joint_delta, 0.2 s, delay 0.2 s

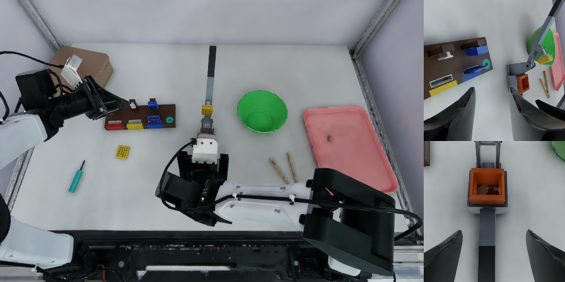R joints 69 109 61 -13 63 55, 263 8 67, 92 -10 -39, -9 -100 5, 69. L joints 11 94 53 4 49 -24, 403 248 142, 66 -64 -39, -18 -65 74, 38. Camera 1 4 715, 44 -2 -90, 0 -100 2

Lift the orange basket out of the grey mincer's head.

R515557534512589559499 L521454474452450597499
